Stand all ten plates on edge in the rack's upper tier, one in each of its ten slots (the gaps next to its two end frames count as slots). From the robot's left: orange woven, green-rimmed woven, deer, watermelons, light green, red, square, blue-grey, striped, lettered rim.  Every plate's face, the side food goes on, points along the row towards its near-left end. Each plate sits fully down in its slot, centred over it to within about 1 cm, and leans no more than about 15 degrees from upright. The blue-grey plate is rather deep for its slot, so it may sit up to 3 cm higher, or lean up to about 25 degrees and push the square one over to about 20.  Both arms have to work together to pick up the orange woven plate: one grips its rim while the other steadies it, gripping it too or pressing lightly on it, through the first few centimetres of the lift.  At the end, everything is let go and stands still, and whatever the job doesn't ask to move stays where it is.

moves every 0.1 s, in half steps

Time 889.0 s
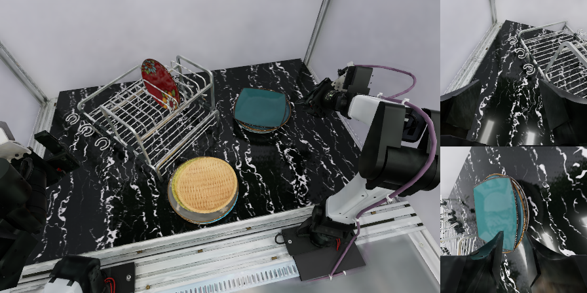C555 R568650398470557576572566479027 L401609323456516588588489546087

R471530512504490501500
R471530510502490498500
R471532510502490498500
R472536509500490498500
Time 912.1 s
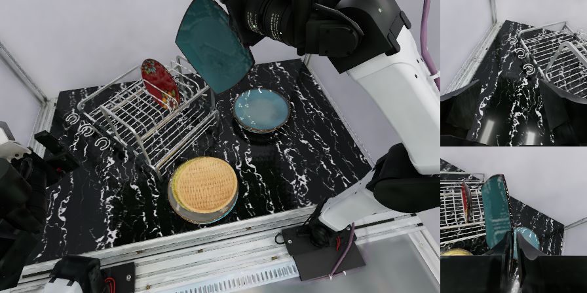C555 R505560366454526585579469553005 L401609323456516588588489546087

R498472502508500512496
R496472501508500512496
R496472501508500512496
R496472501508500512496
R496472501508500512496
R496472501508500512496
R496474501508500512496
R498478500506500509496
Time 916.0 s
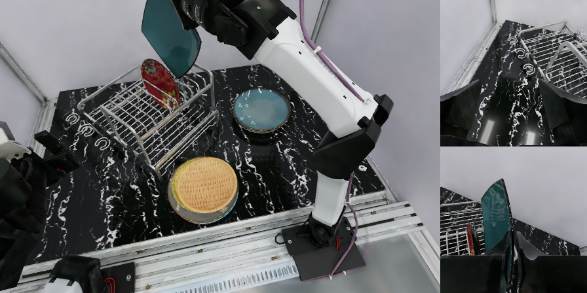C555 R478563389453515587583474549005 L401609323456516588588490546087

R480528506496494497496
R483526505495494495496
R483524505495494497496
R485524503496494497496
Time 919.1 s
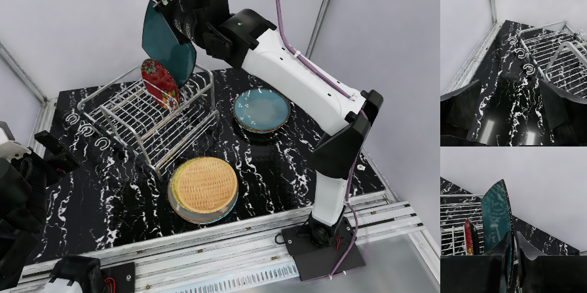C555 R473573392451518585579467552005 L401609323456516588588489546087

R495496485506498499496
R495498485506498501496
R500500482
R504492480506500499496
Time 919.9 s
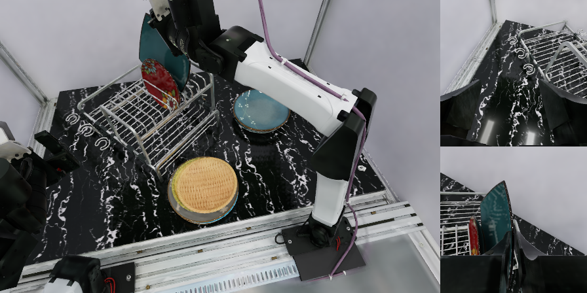C555 R468581392449518584577466554005 L401609323456516588588489546087

R520480480508504500496
R522482480508504500496
R522482482506506499496
R524480482508506500496
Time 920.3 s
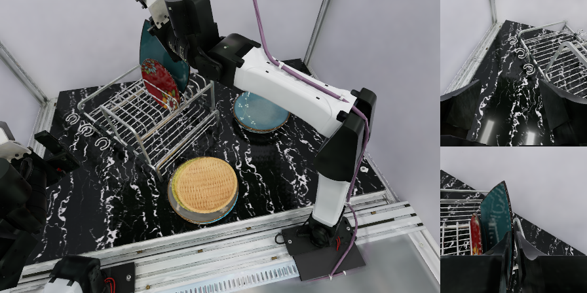C555 R467584391448518584576465555005 L401609323456516588588490546087

R526476483508508502496
R526476483508508502496
R526474481508508502496
R524476482508508502496
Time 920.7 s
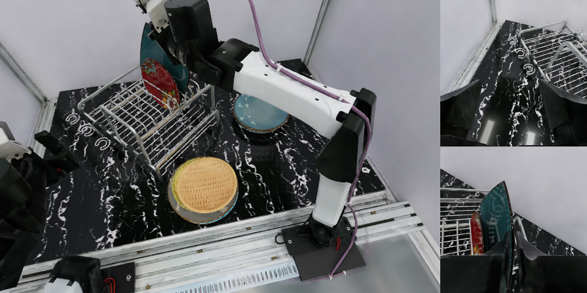C555 R467586390449518584576465554005 L401609323456516588588490546087

R524478482508508502496
R524484482508508500496
R522488484508508500496
R520490484506508499496
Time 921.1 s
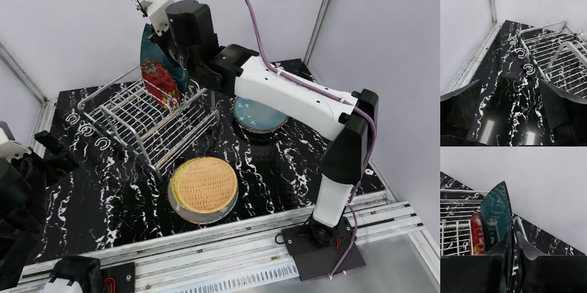C555 R467586390449515585577464553005 L401609323456516588588490546087

R519496486505508497496
R517500485505508497496
R517504485503508496496
R517508487503506495496
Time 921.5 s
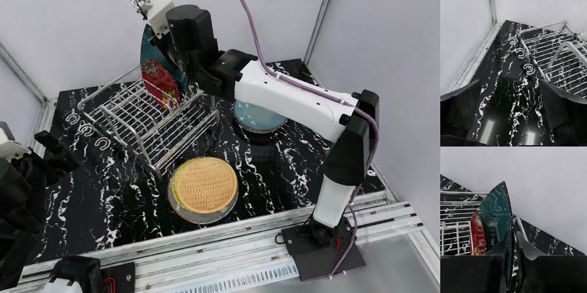C555 R467586389450513586578464551005 L401609323456516588588490546087

R517514487501506494496
R517516487501506494496
R517522487501506494496
R517526489500506492496
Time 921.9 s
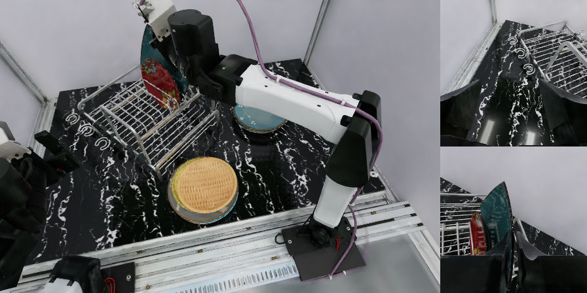C555 R468587388450510586579465550005 L401609323456516588588490546087

R517528489498506491496
R516534491498506491496
R516538491496506491496
R516542491496506491496
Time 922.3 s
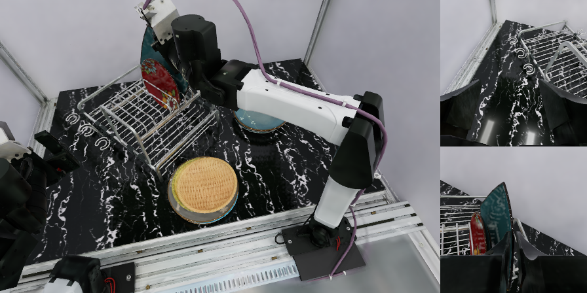C555 R468587388450507587580465549005 L401609323456516588588490546087

R516546491494506489496
R516550491494506489496
R516552491492506488496
R516556491492504488496
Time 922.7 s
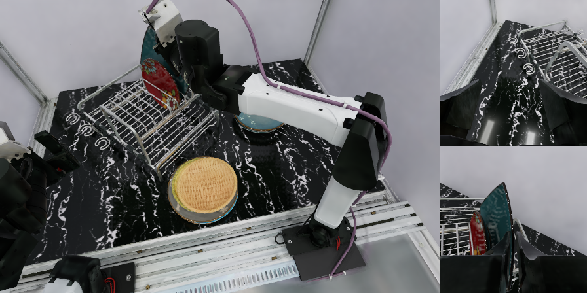C555 R469587387451504587581466548005 L401609323456516588588490546087

R516560491492504488496
R516562491492504488496
R517564489495506493496
R517566489497506495496
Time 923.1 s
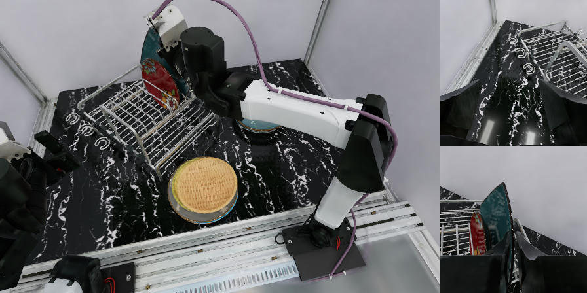C555 R470589387451500587582468547005 L401609323456516588588490546087

R516564491495506495496
R514562491495506495496
R514562491496506497496
R514562491495504495496
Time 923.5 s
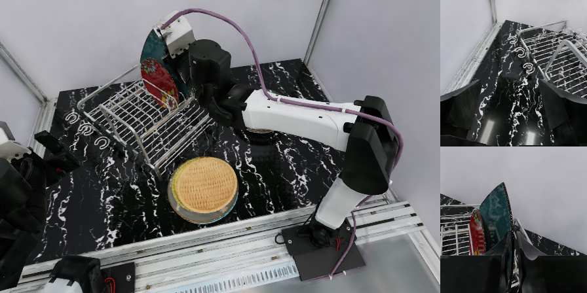C555 R472590386451493587585471545005 L401609323456516588588490546087

R510562492492504490496
R507564495489504483496
R505566495488504481496
R505566495488504481496
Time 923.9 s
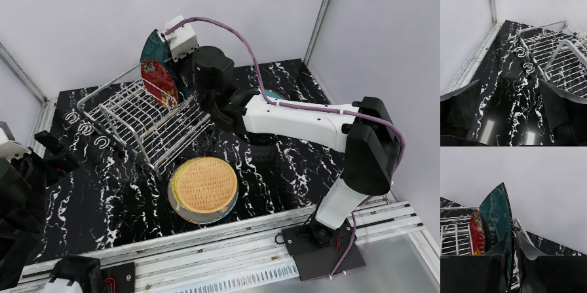C555 R472591386452491587585473544005 L401609323456516588588490546087

R505564495486504481496
R505564495486504481496
R505564495486504479496
R505564495486504479496
R505564495486504479496
R505564495486504479496
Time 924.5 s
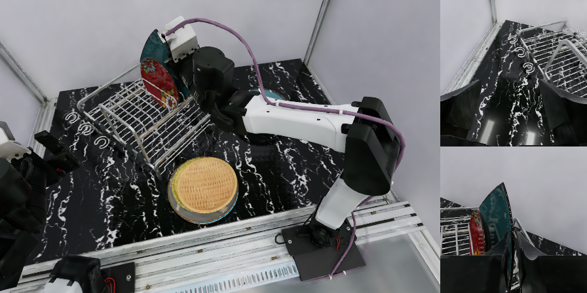C555 R472591386452490587586473544005 L401609323456516588588490546087

R505564495486504479496
R505562497486504481496
R505562497486504479496
R503560496486502479496
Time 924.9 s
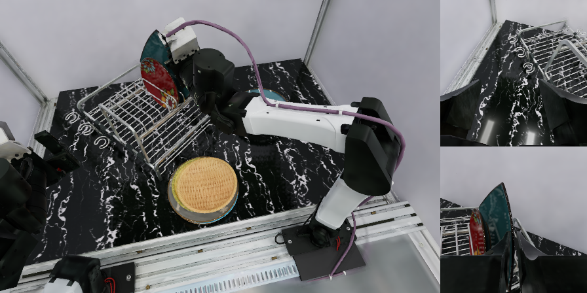C555 R473592385453490587586473543005 L401609323456516588588490546087

R502558498486502479496
R502560498486502479496
R502558498486502479496
R502558498486502479496
R502558498486502479496
R502558498486502479496
R502558498486502479496
R502558498486502479496
R502558498486502479496
R502556498486502479496
R502556498486502479496
R502556498486502479496
R502556498486502479496
R502556498486502479496
R506534501490504488496
R509510506495504495496
R514490509500506502496
R518470512503508507496
R520468512503508507516 L511504504495508505460
R522468513503508507516 L523508507492514509460
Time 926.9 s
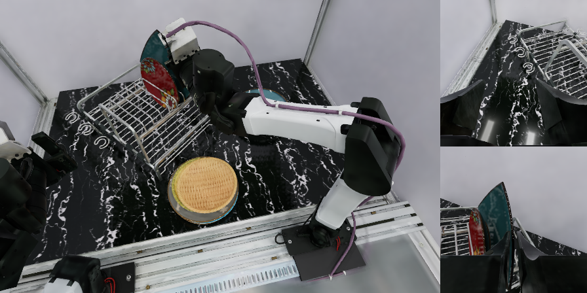C555 R473592386455491589587473542012 L402609323456516588588490546063

R523464507503508507514 L542516515484526517460
R513454495504500509500 L558522518477534524479
R512436470506496509500 L563528519472538529484
R516418450508496512500 L564530517469540530493
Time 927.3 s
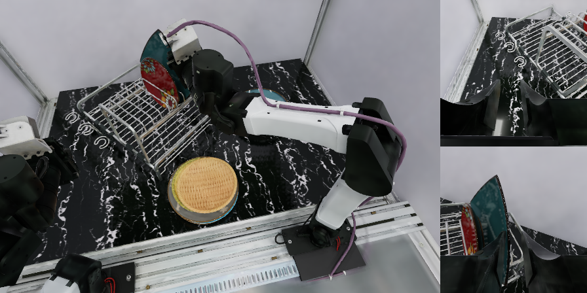C555 R476593385459493591588472538020 L410612326470520593595501531029

R521402429503492505508 L557526512473538531500
R523398419498490498508 L554516507478536530500
R519416435495490493506 L544506503485530523500
R524436444484490499500 L549504502485534523500
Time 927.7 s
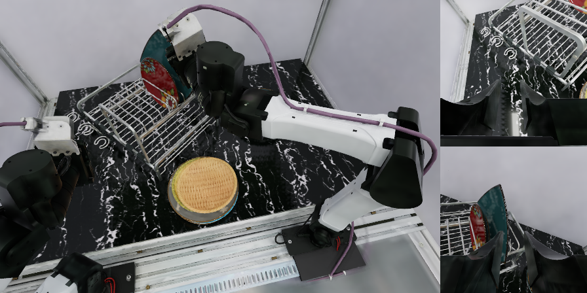C555 R479583374457495590587471540028 L418616328483528594598516513029

R527462446471488502500 L551506502485536525500
R531490449458486508500 L561508500484542529500
R532498451452486517500 L568512498483544531500
R531508457450486525500 L569512494485546534500
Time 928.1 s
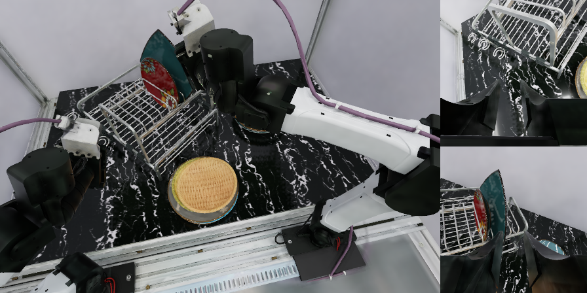C555 R485584368456512589586477546028 L427619328497535594595529492029

R528516463447486528500 L565510491485544534500
R523522466447486530500 L562508488487544534500
R524518470447486532500 L562506488489544533500
R521516468446486534500 L560508484489546533500
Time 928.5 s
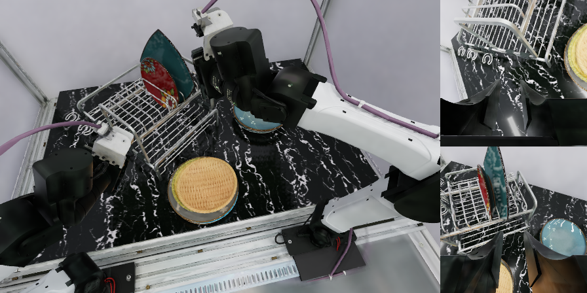C555 R491592364453530583586495550028 L437623327511542590585542469029

R519510465445486538500 L561510482491546533500
R518512463447486538500 L562508478492546531500
R518514463447486538500 L562508476494546531500
R518518461447486538500 L559508473494546531500
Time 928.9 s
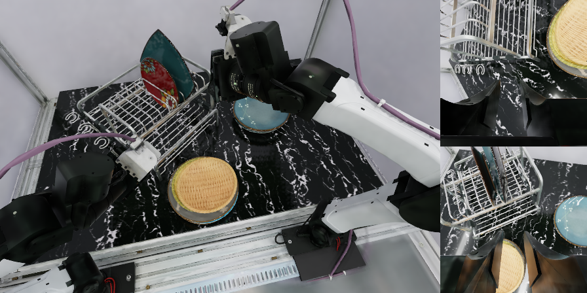C555 R497597362449543574586517549028 L447626324524550583569552449029

R519530459446484536500 L557506471496546532500
R517540457444484534500 L555506468498548532500
R515542454444484534500 L556506466498548532500
R518542451444484535500 L554506464498548530500
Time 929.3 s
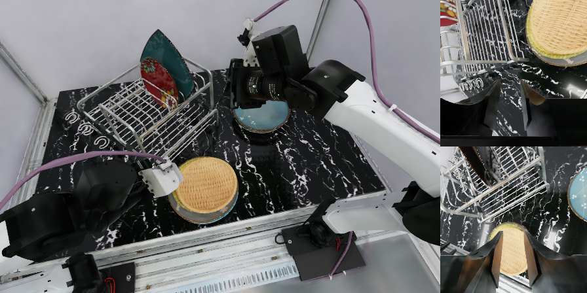C555 R503607358444555562583537542028 L456629319534557575546560434029

R521540449446484536500 L552504464498548528500
R525540448448484536500 L551506461500548529500
R525540448450482537500 L549508459500548529500
R509520455463482533500 L535502468501536523500
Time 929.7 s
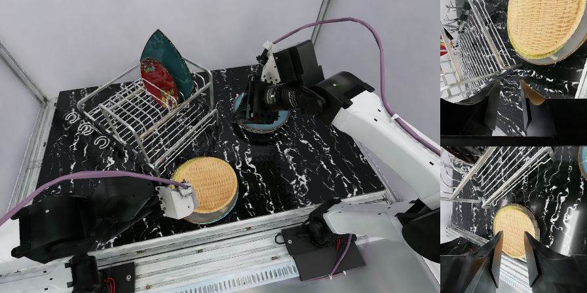C555 R511618354439563547579554529028 L464632314542563565521563426029

R509520455467482532500 L530500471500532518500
R511520455469482532500 L526498471500530518500
R517524457471484531500 L529498469501530516500
R522530462471486531500 L532502466502534519500
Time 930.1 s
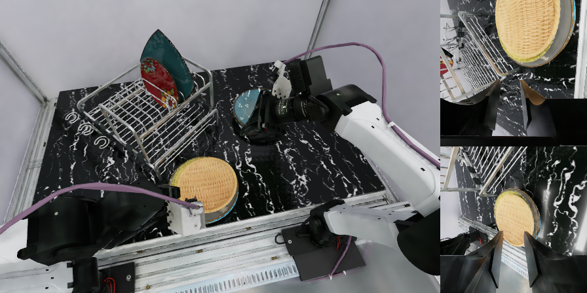C555 R517627349434566536574565518028 L468633310545567559504565424029

R519534459474484529500 L529506467502534519500
R517540457476482530500 L529508467502534519500
R508546461480482529500 L532528474500532518500
R495546464486482528500 L533544480498528518500
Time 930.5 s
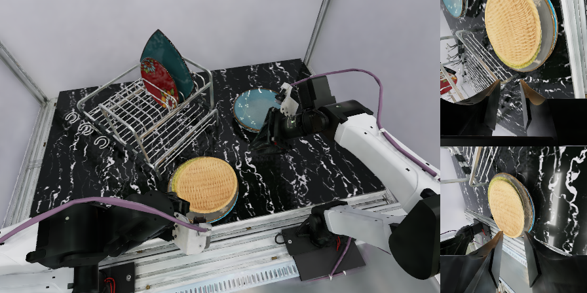C555 R522640343430567525570571506028 L472636306548571553487565425029

R486538471492482527500 L531554488497526516500
R480516486501484525500 L526552491498520512500
R476502499507488524500 L522552494499516506500
R472496509510490522500 L518544500498510502500
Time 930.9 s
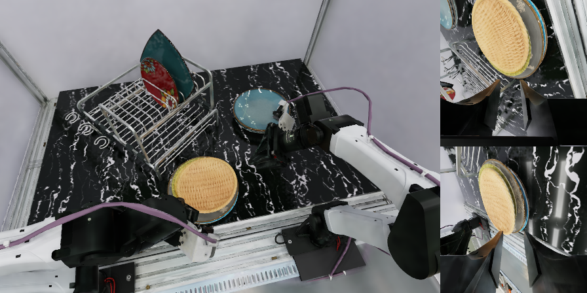C555 R522649339427566519568574504028 L475643305547574548477563426029

R470500506510490520500 L516542503498506500500
R470496506508492520500 L515538505
R468492506507492518500 L511532504
R472484507505492517500 L507524506
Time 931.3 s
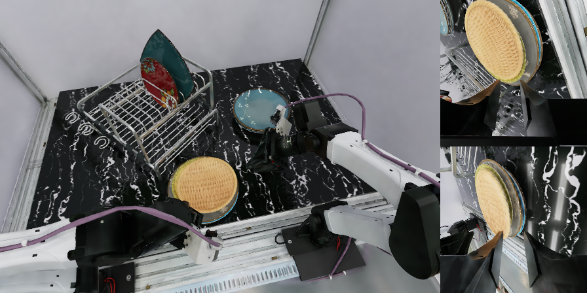C555 R521652339426564520567574507028 L477648305548575546475562426029

R474484509505494517500 L505522505
R476488507503494515500 L505524507
R475492503503494515500 L503528507498502502500
R475492503501494515500 L501530504
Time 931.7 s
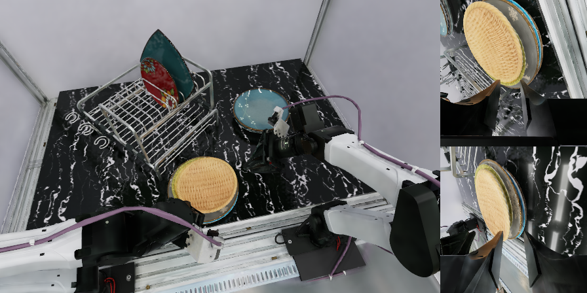C555 R519654339425563519566575507028 L478650306548574547475562426029

R478486506503496515500 L502522502
R482482509503496513500 L500516502
R484478509503496513500 L500512502
R484476507503496513500 L498512502
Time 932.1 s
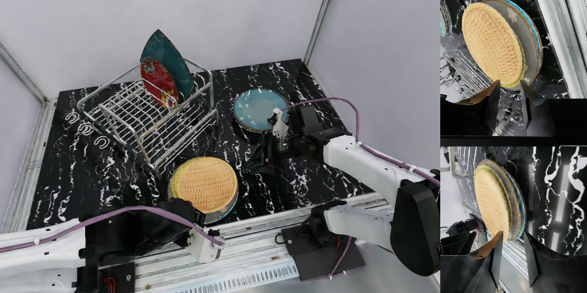C555 R519655339425563520565575507028 L479651306548574546475562426029

R485478505502494513500 L496512499
R485478505502494513500 L496512499
R485478505502494513500 L494512499
R485478505502494513500 L494514499
R485478505502494513500 L494514499
R485478505502494513500 L496514499
R485478505502494513500 L496512499
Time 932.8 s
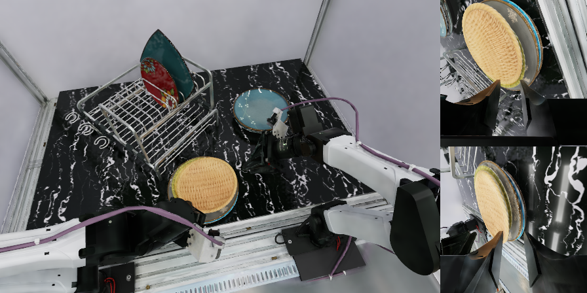C555 R519655339425563520565576507028 L479651306548574546475562426029

R485476503502494513500 L496512499
R487476503502496511500 L496512499
R489478502502496509500 L494512499
R491480504503498507500 L496512499
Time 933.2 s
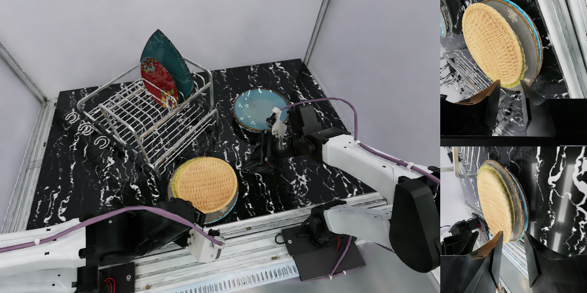C555 R518655339423561519563577508028 L479651306548574546475562426029

R493482503503496507500 L496512499
R493482503503496507500 L496512499
R493482503503496507500 L496512499
R493482503503498505500 L494512499
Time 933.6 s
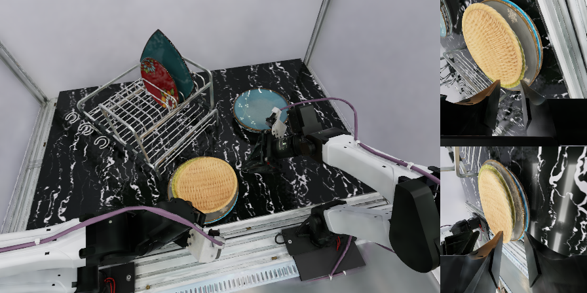C555 R518654339423561519563577508028 L479651306548574546475562426029

R495484503503498505500 L496512499
R495484505503498505500 L496508501
R495484505503498505500 L498504502
R495484505503498505500 L498504502
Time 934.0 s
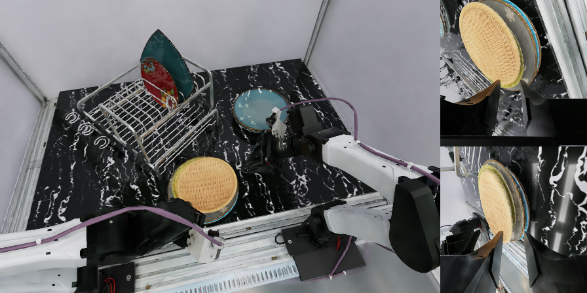C555 R518654339423561519563577508028 L478652306548575546475562426029

R495484503503498505500 L498504500
R495484505503498505500 L498504500
R495484505503498505500 L498504500
R495484505503498505500 L498504500
R495484503503498505500 L498504500
R495484505
R495486505
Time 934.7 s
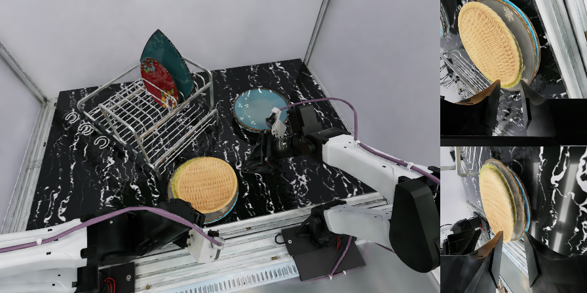C555 R517654339422560518562578508028 L478652306548575546474562426029

R497486505
R497486505
R497486505
R497488505
R497486505
R497488505
R497488505
R497488505
R497488505
R497488505
R497488505
R499490504
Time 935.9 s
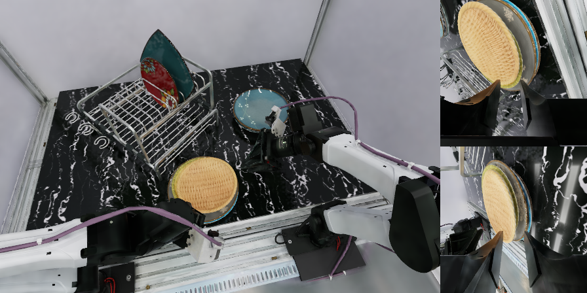C555 R517653339421559519561579509028 L478653306548575546474562426029

R500494502
R496502499 L504504501498502498500
R493506496502500502500 L506510501499504496500
R491510496503500505500 L510514502497504493500
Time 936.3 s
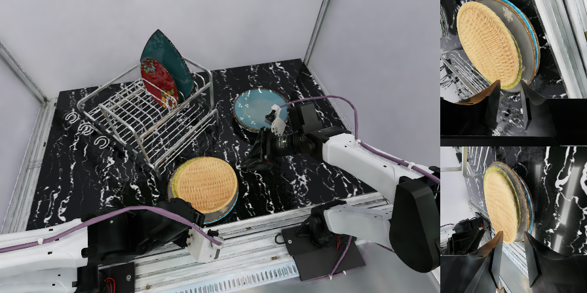C555 R516652340421558519560579510028 L478654306548575545474561425029

R487514491 L512514502499504494500
R489522485499498504500 L515510505499504494500
R489526482497498504500 L517510508
R491528484499500504500 L514510509
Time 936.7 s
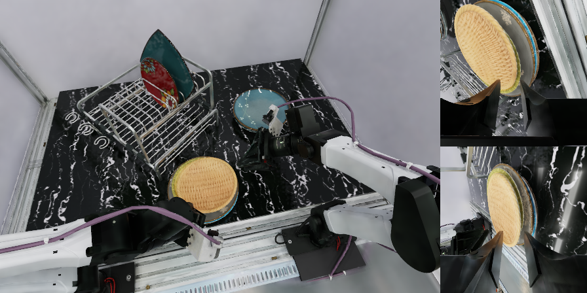C555 R514652340419555520558581513028 L479656307550574544475561425029

R489530483 L513510507
R489528483499500504500 L509506504
R495522487 L508504502
R500520492 L506502501
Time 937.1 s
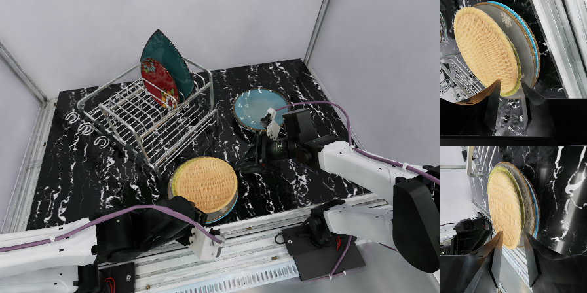C555 R512654339417553520556582514028 L480657308551574544475562425029

R502518492 L504502501
R504518491
R504520489495500497500
R505522487495500497500
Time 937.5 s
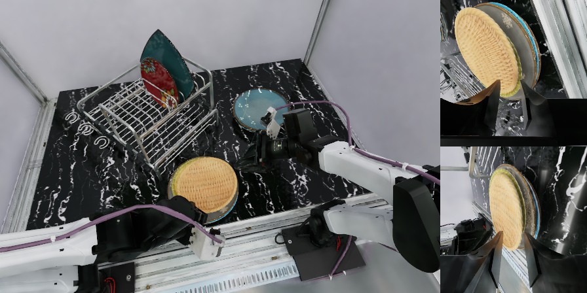C555 R512653340417552521555582514028 L480657308551574544475562425029

R505522487495500497500
R505522487495500497500
R505522487495500497500
R505522487495500497500
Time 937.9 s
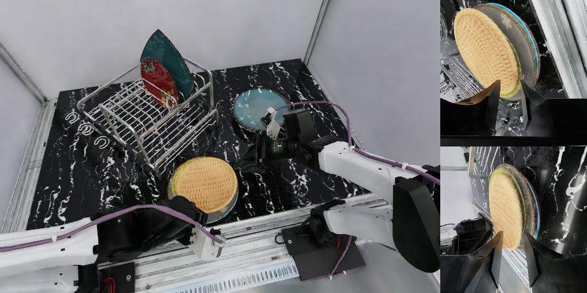C555 R512654339417552521555582514028 L480657308551574543475561425029

R505520487495500497500
R504514491
R501508496
hold
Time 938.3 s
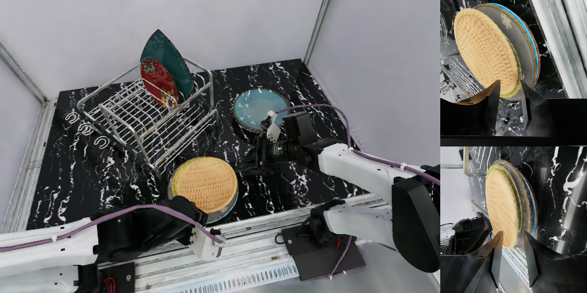C555 R513656338418553520556582513028 L480657308551574543475561425029

hold
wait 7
L502500500
L502502502
R496504501 L503506505
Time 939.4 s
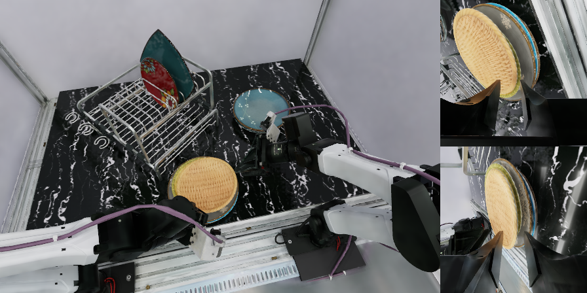C555 R513656338418553519556582513028 L481657308551574543474561425029

R492508500 L505508507
R490510500 L505508507
R487510502500502500500 L507508506
R487508503499504504500 L507508506
